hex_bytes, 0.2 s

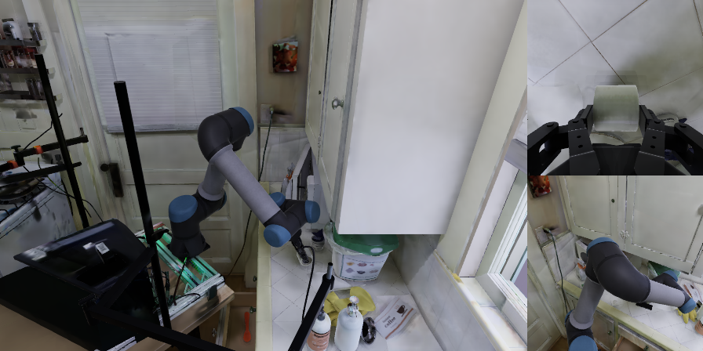R 158 903 995, 41 91 7, -18 0 98, 48. Camera 969, 0 48 88, 100 0 0

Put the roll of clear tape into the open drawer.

858820632800809804E81
